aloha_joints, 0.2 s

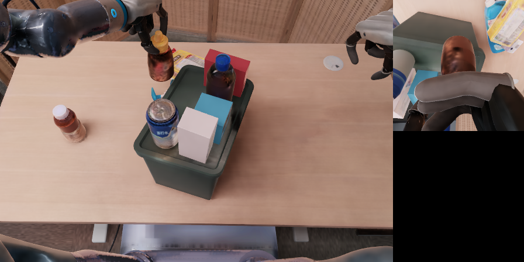R joints 82 -9 -18 -108 -117 20 63, 400 -326 410, -19 7 -98, 86 49 -13, 40, tips -27 92 114, -46 128 133, -46 75 91, -54 66 71, -70 67 55. L joints -115 -40 23 -106 8 18 4, 476 92 387, -12 -40 -91, 97 -22 -3, 38, tips -4 92 120, 12 127 140, 18 75 88, 38 80 89, 57 85 83. Camera -1 -4 860, 48 1 -87, 3 -100 0
[-2.000, -0.707, 0.394, -1.847, 0.140, 0.321, 0.078, 0.38, -0.004, 0.092, 0.120, 0.012, 0.127, 0.140, 0.018, 0.075, 0.088, 0.038, 0.080, 0.089, 0.057, 0.085, 0.083, 1.433, -0.152, -0.323, -1.889, -2.047, 0.355, 1.104, 0.40, -0.027, 0.092, 0.114, -0.046, 0.128, 0.133, -0.046, 0.075, 0.091, -0.054, 0.066, 0.071, -0.070, 0.067, 0.055]

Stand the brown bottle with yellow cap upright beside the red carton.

[-2.124, -0.755, 0.453, -1.906, 0.040, 0.402, 0.090, 0.00, -0.004, 0.092, 0.120, 0.012, 0.127, 0.140, 0.018, 0.075, 0.088, 0.038, 0.080, 0.089, 0.057, 0.085, 0.083, 1.433, -0.152, -0.323, -1.889, -2.047, 0.355, 1.104, 0.44, -0.027, 0.092, 0.114, -0.046, 0.128, 0.133, -0.046, 0.075, 0.091, -0.054, 0.066, 0.071, -0.070, 0.067, 0.055]
